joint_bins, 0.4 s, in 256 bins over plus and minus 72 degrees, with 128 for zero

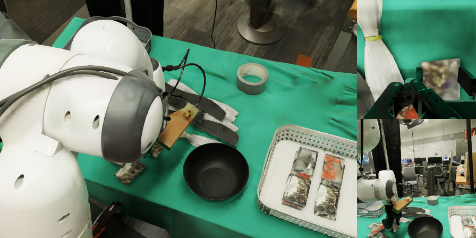R joints 1 14 16 -147 -14 158 -62, 412 142 2, -1 -5 -100, -100 -4 1, 49. Camera 10 -227 961, 45 32 -83, 58 -82 0

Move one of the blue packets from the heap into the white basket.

124 115 133 128 139 116 119 101
